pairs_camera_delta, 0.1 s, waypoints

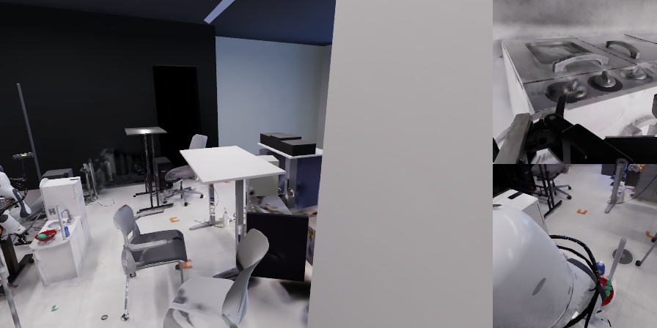R -1973 677 2225, -6 71 70, -42 -65 63, 87. Camera 1276, 0 -96 -26

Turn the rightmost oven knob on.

done
